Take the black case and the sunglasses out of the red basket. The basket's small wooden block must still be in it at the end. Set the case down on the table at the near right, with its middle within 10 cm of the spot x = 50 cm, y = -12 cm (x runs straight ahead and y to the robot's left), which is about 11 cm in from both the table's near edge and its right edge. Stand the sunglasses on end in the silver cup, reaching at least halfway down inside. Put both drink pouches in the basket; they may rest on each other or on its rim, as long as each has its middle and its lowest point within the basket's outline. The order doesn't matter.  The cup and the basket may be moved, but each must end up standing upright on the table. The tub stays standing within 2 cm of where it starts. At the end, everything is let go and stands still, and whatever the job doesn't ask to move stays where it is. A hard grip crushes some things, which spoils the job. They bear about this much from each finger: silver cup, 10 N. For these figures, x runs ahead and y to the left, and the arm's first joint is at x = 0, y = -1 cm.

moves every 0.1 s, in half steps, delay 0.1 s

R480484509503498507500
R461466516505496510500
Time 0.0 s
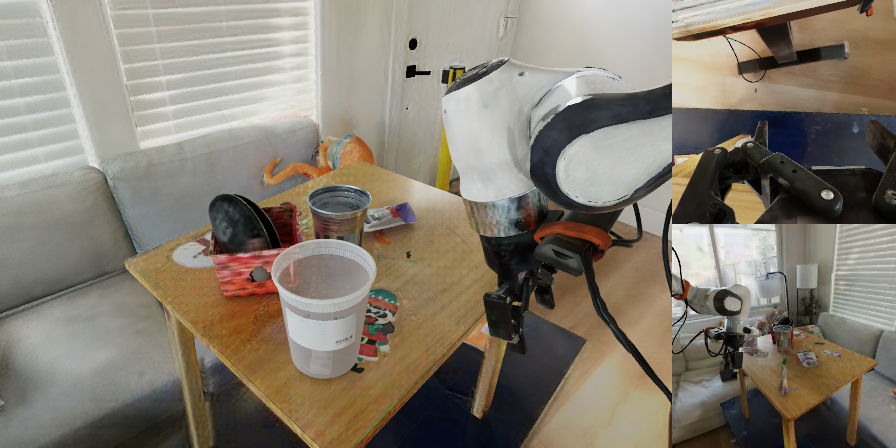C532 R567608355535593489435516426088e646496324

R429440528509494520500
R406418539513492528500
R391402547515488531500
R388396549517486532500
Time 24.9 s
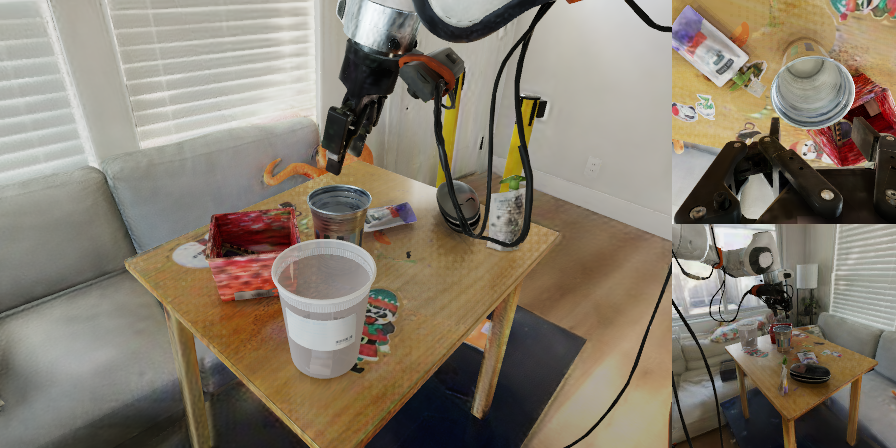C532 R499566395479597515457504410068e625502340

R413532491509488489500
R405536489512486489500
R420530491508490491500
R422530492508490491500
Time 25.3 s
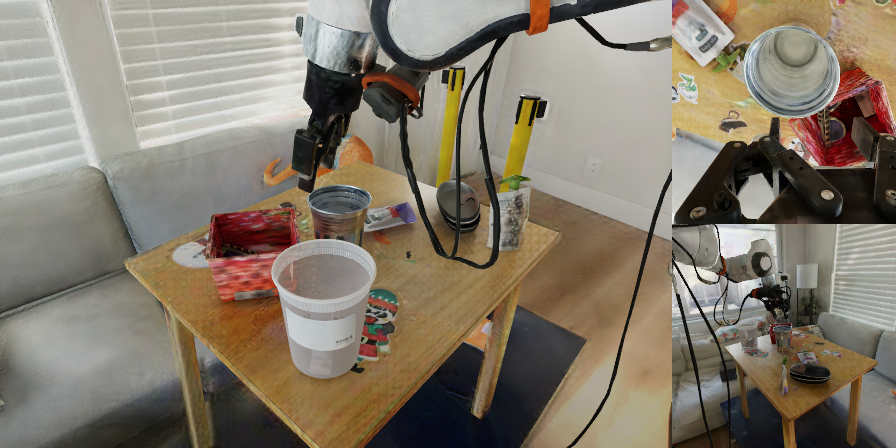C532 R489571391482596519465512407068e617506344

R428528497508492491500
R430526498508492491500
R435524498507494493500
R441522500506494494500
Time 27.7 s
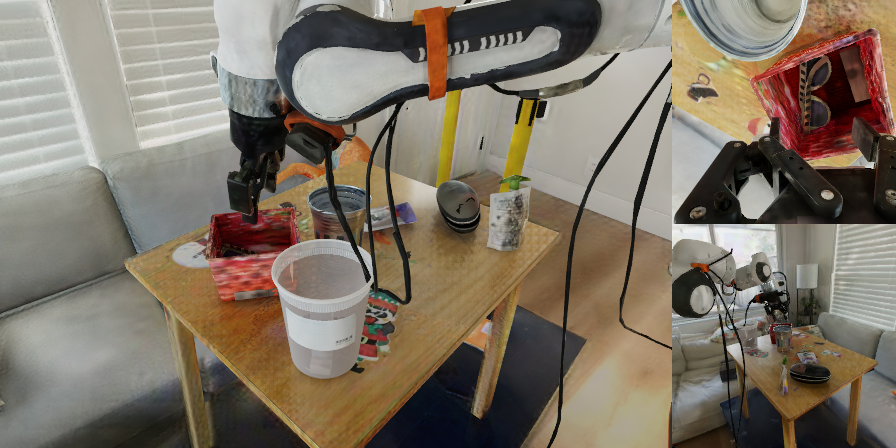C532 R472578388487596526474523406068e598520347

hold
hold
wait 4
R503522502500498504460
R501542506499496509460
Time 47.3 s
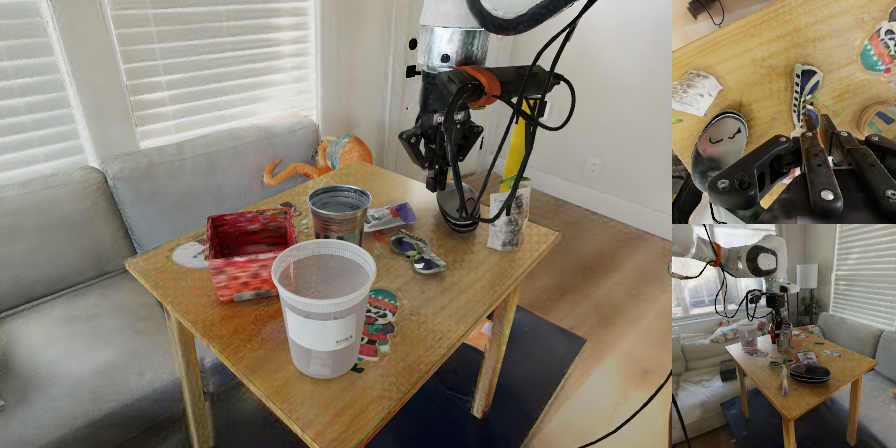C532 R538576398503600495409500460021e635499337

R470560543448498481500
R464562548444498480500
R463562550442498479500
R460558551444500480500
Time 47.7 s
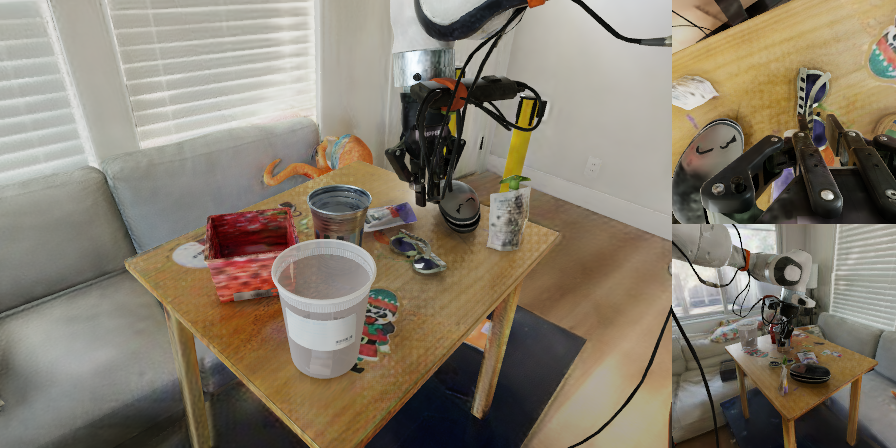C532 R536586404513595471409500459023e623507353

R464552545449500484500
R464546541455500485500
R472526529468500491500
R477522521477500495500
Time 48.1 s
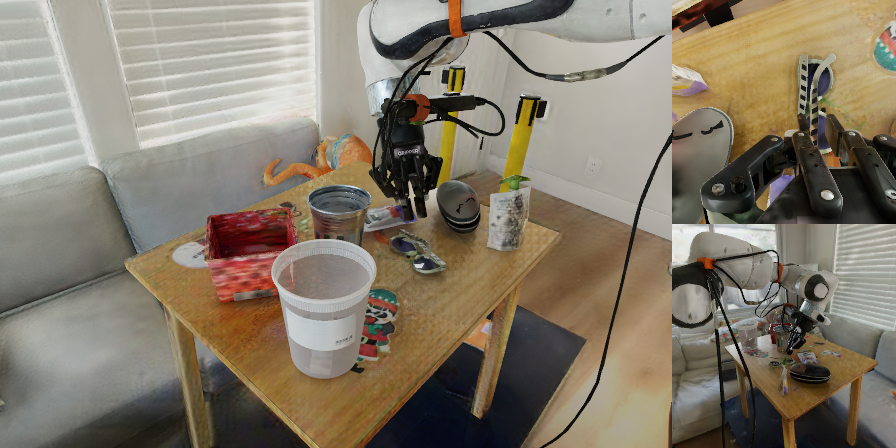C532 R533596409520585451409499459023e611522368

R482516512483500496500
R488508507488500497500
R491508503489500498500
R491508499492500497500
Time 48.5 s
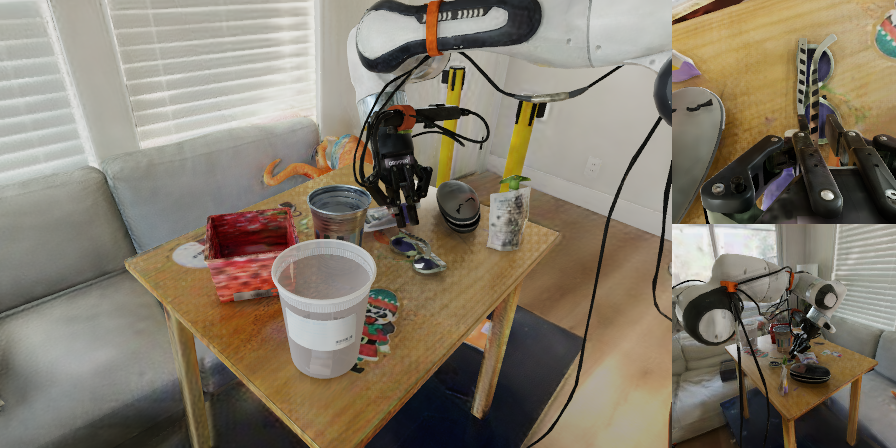C532 R531600412522582447409498459023e607530374

R493508496494500498500
R496506495
R497506493
R496506495
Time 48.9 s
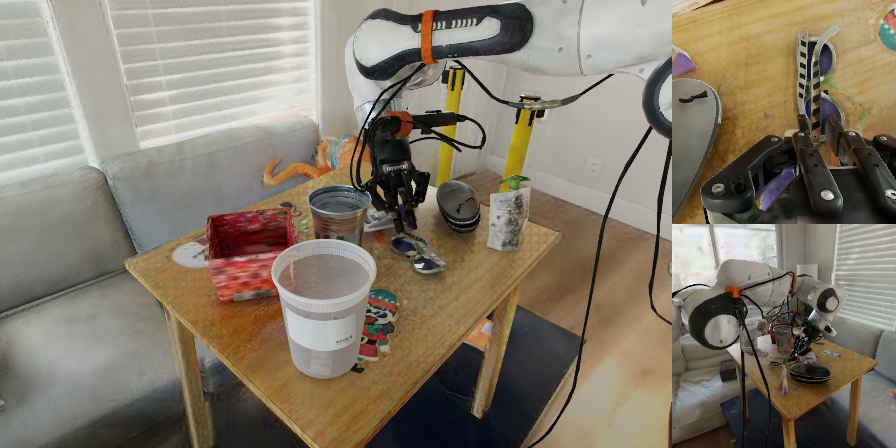C532 R531603412522581446409498459023e606532375

R496508495
R496504495
R496502495
R495500497
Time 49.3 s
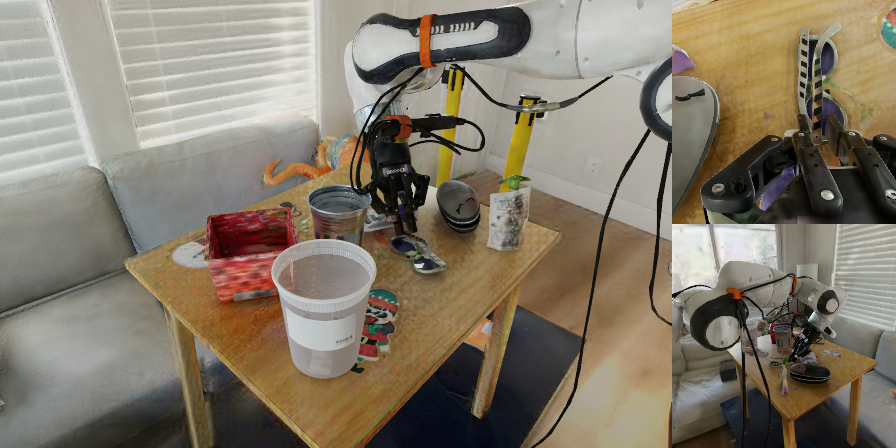C532 R531604412523581446409498459023e605533376

R495498497
R495498497
R495498497
R495498497
R495498497
R497498498
hold
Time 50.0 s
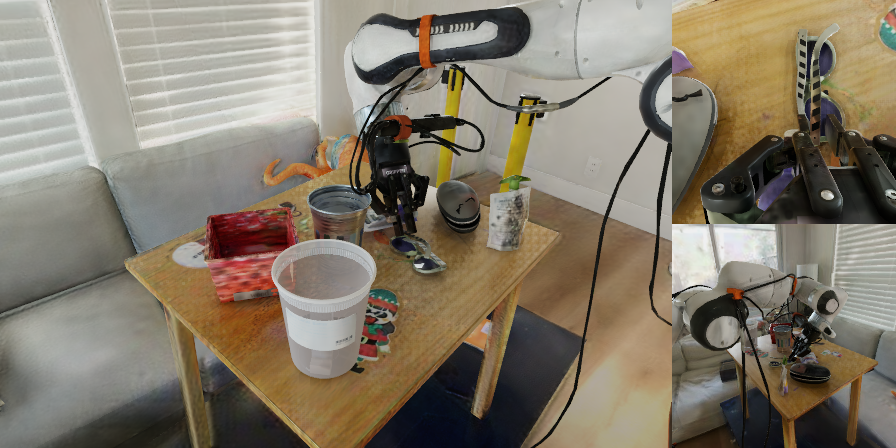C532 R531604411522581445409497459023e605533376

hold
hold
hold
hold
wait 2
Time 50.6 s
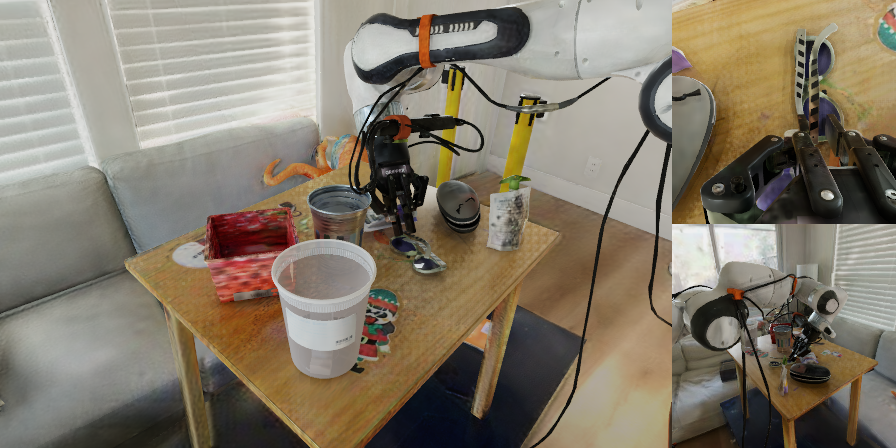C532 R530604411522581445409497459023e605533376

hold
R502498497
R502498497
R503498495
R503498495
R503498495
R503498495
R503498495
R505498496
R505498496
R505498496
R505498496
R504498498
R504498498
R504498498
R503498499
hold
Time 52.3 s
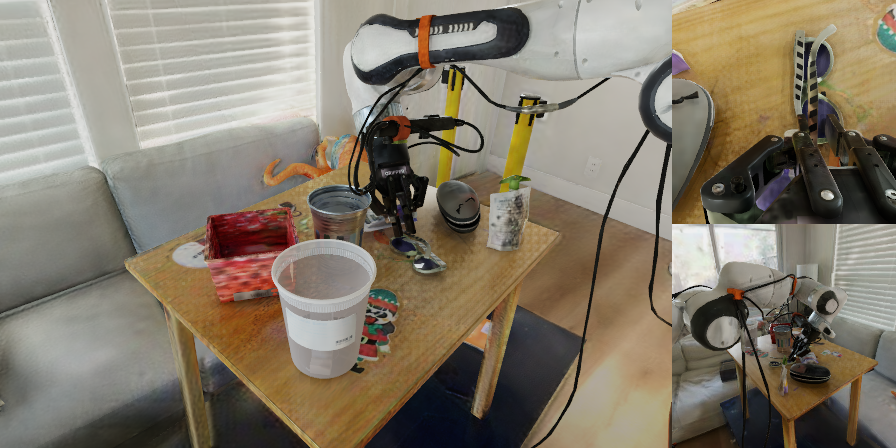C532 R530604411522580445409497459023e605533375

hold
hold
hold
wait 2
R499502502500500500477
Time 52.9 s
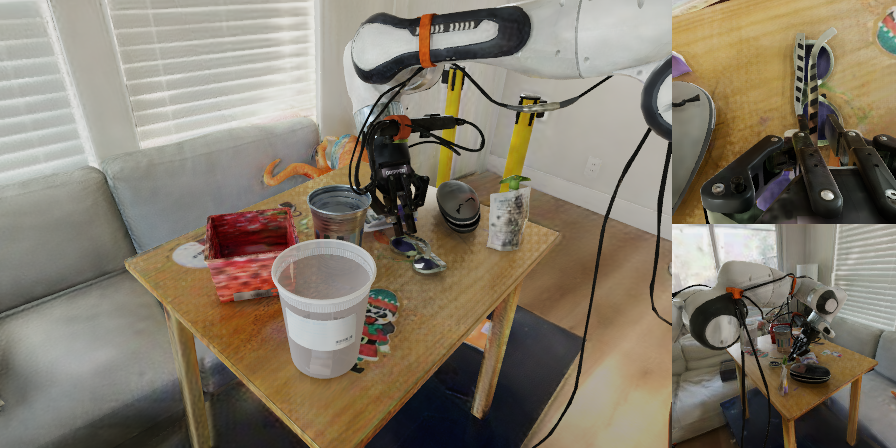C532 R531604410523580445409497459023e605532375

R499500502500500500477
R499500502500500500480
R499500502500500500490
R499500502500500500492
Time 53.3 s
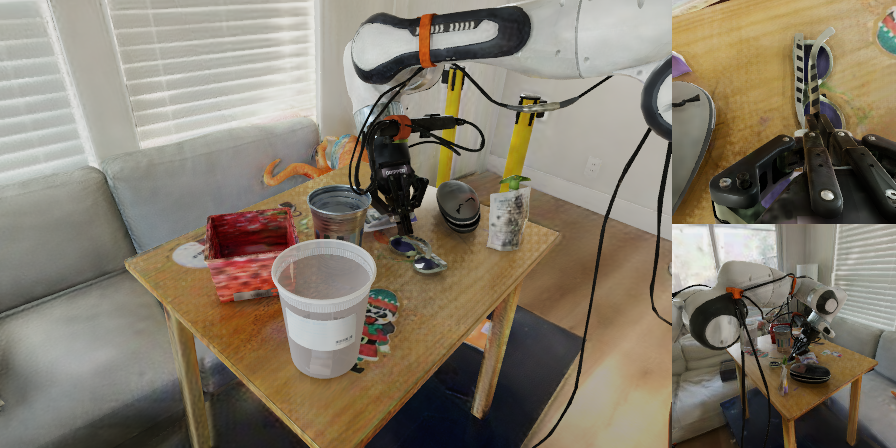C532 R531604410523580445409497459008e606531375

R499500502500500500492
R499500502500500500492
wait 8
R501488498508500505492
R503474495518500509492
R507458490527500513492
R516444482536498514492
R525436476542498515492
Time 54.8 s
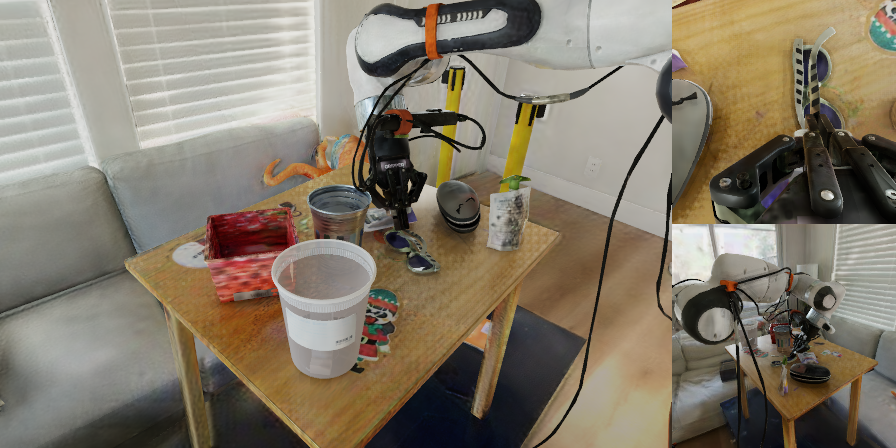C532 R528599411516586452408495460008e609525370

R531438470546496513492
R536440466550496515492
R540444464551498516492
R541444462553498517492
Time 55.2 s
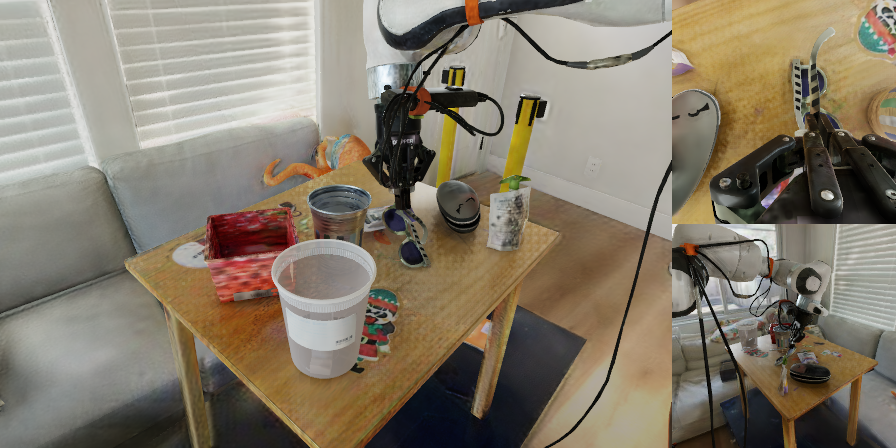C532 R528588409508596472409495459008e619511357

R544444462555498519492
R537430462555498519492
R532418461555498519492
R517398463549498517492
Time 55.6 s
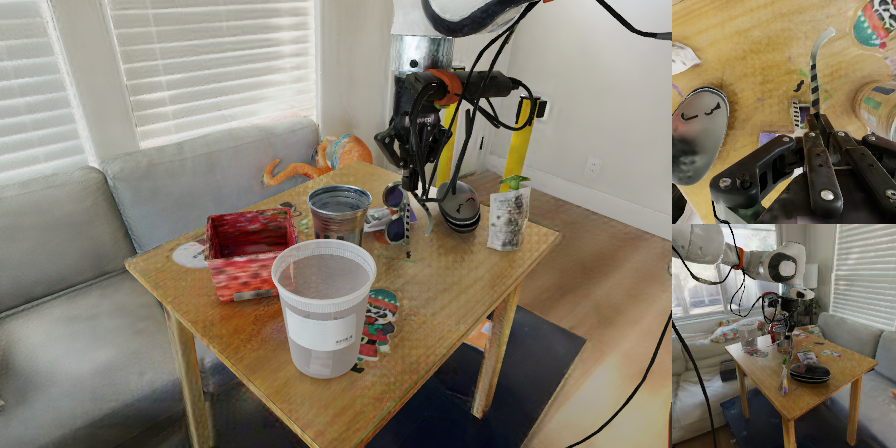C532 R530575406497600497409496458008e631501342

R503382466542498513492
R488374474532498509492
R474370481526498507492
R459372486526498507492
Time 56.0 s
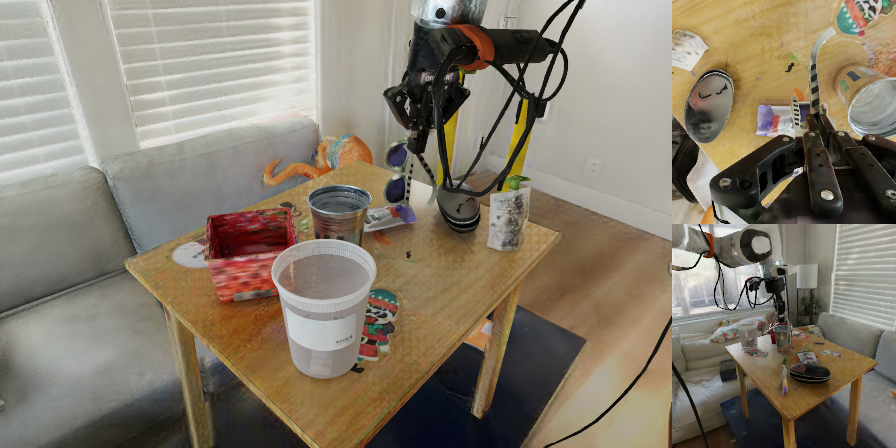C532 R528555400490598514409497458008e639497331

R447372490526498507492
R429414492534498510492
R415456495540496512492
R429492499531496508492
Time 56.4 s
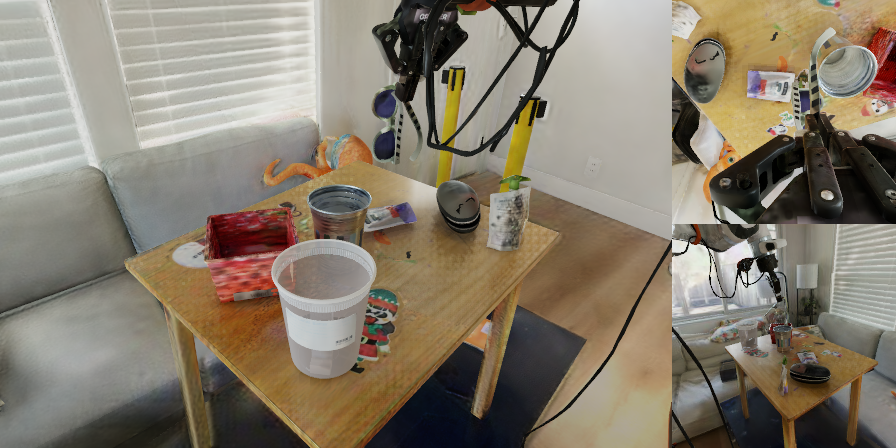C532 R520538398483594530409497458008e639497330

R431522501526496507492
R437536505523496508492
R443540504523496508492
R451540499522496507492
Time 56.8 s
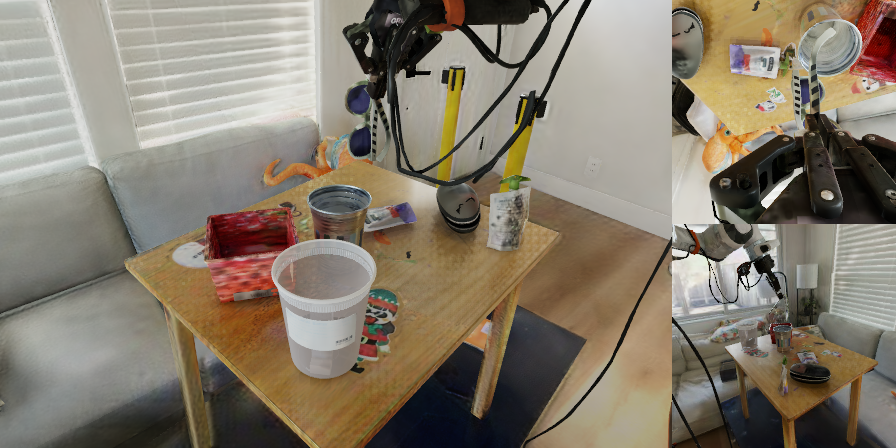C532 R511540399479589540409498458008e637497330

R460532496518496505492
R467526496516494505492
R473522494512494503492
R476520496512494503492
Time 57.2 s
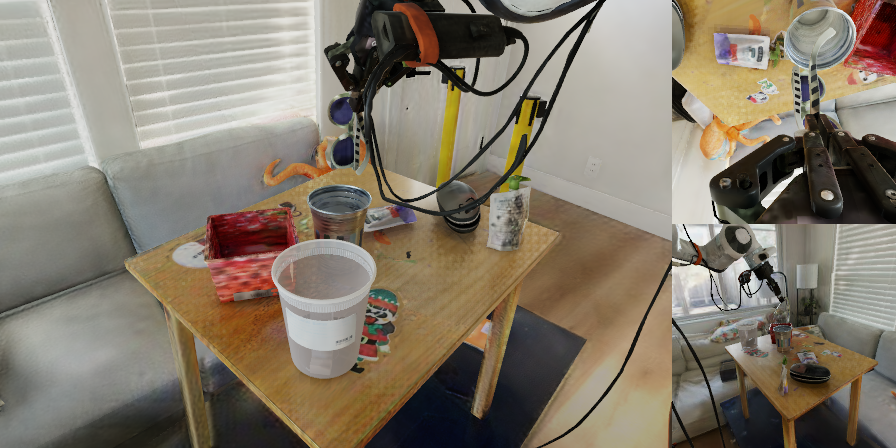C532 R506544398477586546410498457008e635497330

R477520495511496502492
R475520494511496502492
R475520494511494502492
R478518493509494501492
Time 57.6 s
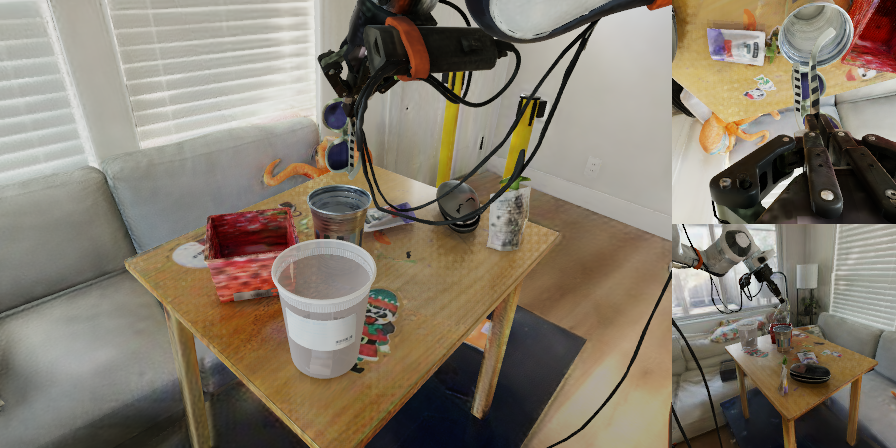C532 R504545398476584548409498458008e635498331

R484516495507494500492
R486512496507494500492
R489510495507494500492
R491508496506494499492
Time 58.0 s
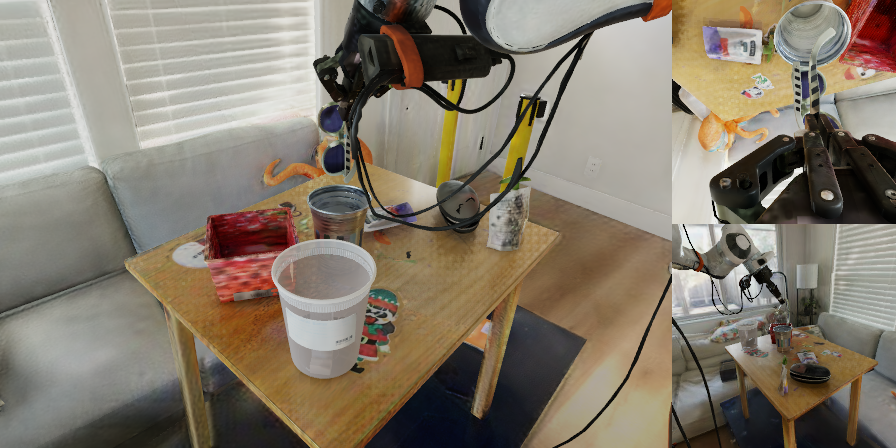C532 R503546398476583549409499458008e634498331

R492510495504494500492
R492510495504494500492
R493508496504496500492
R497506498
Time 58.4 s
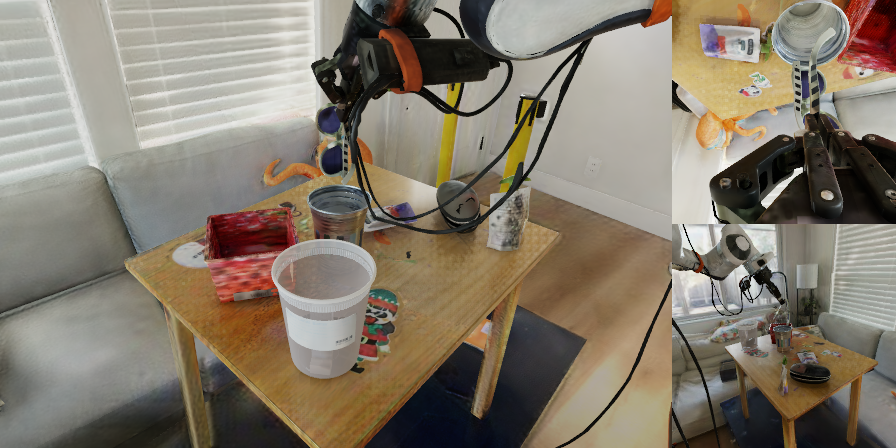C532 R502547398475583550410499456008e634498331

hold
hold
hold
hold
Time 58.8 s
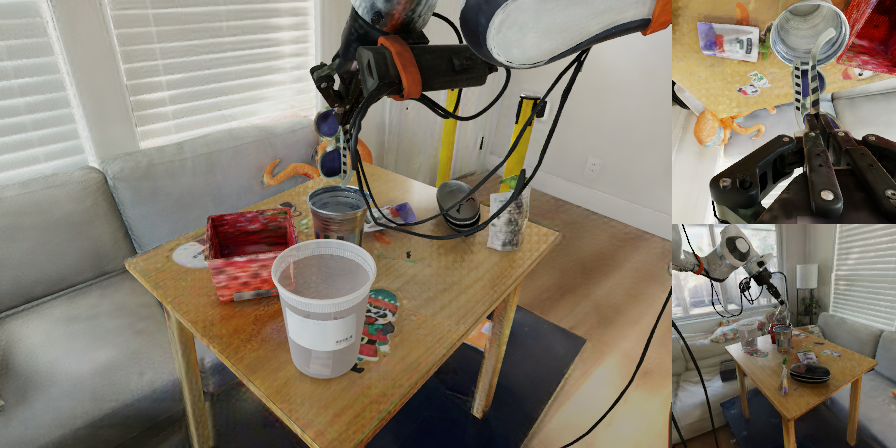C532 R502548397474582551410499456008e634498330

R503500499505494503492
R503504499510488507492
R508508498518480512492
R517512499525474516492
R526514500529472518492
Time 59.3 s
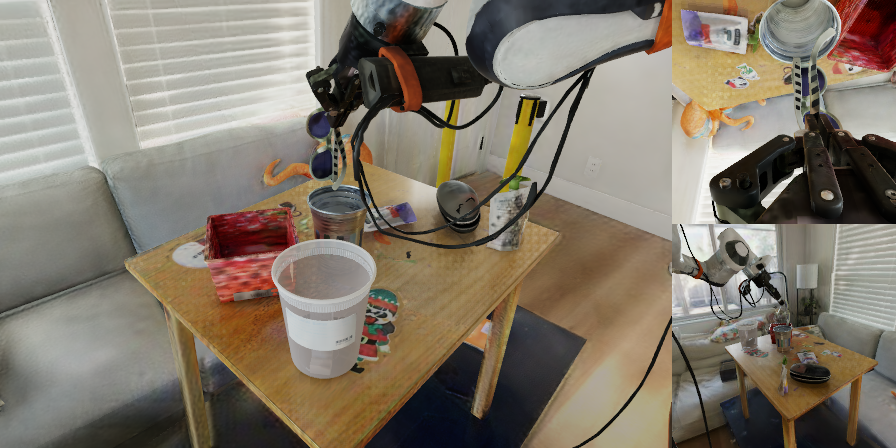C532 R498549397464576554415497448008e637497329

R533518500531470518492
R535540501523478512492
R534564503515486507492
R526582505506494502492
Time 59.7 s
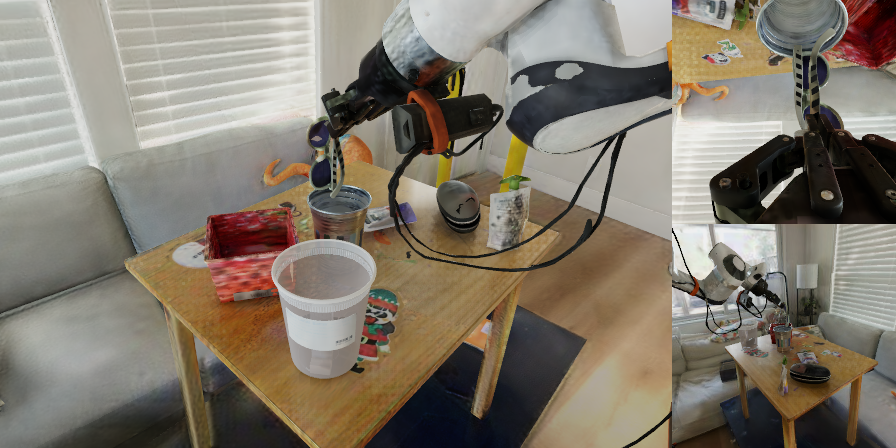C532 R500554396451566557423498436008e641496325

R518586509500498500492
R511560509
R502554511497502498492
R497548512
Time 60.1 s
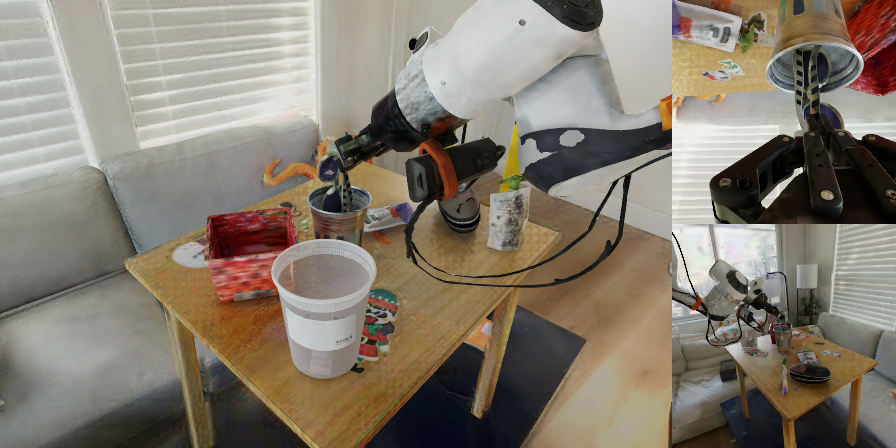C532 R502566396451566556424499435008e641496326

R495538511
R494536513496500500492
R494534513
R496530514
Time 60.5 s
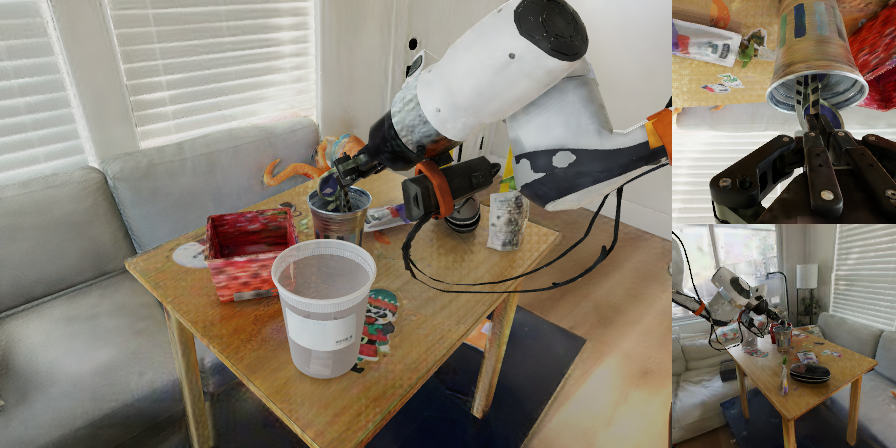C532 R502572396451568555424499435008e639497328

R497526512
R497522512498502499492
R497518512
R495516511
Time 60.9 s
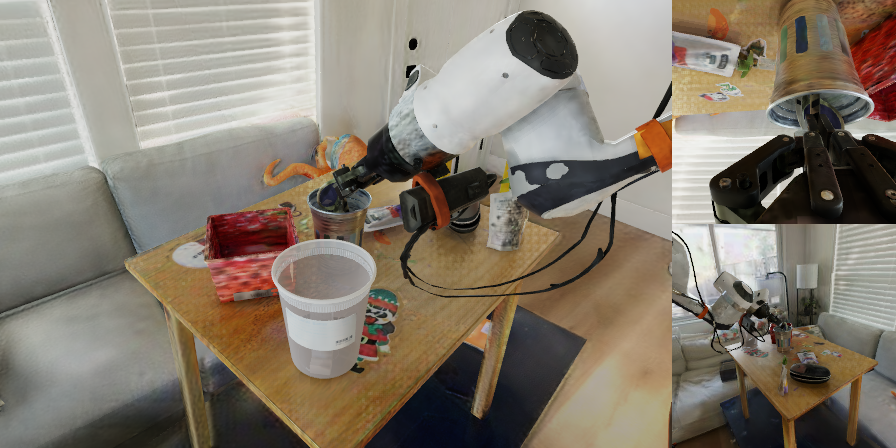C532 R502577397452569555424498435008e637497330

R497516512
R496516514498502499492
R496512514
R496506514
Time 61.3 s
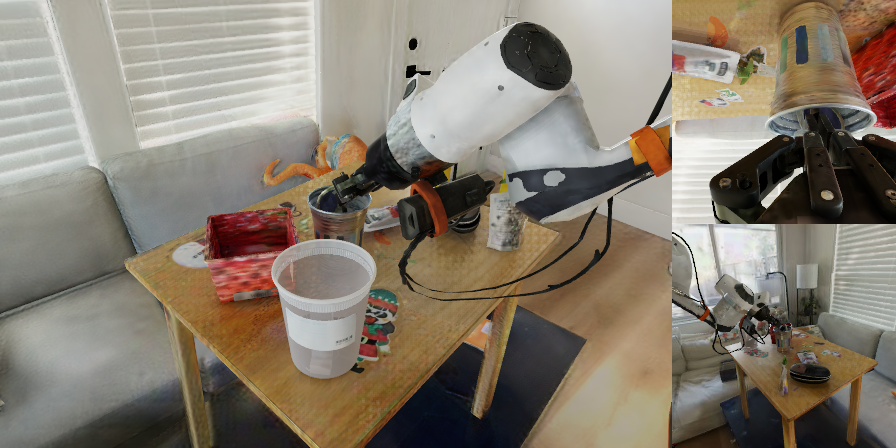C532 R502579397453569554424499435008e636497331

R495500511
R495496511
R495494511
R495494511
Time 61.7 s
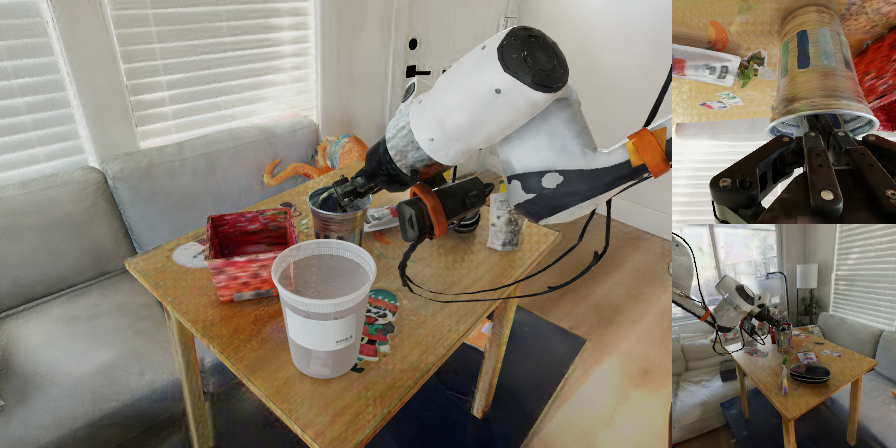C532 R502580397453569554424499436008e636497331

R495496508
R495498504
R494500501
hold
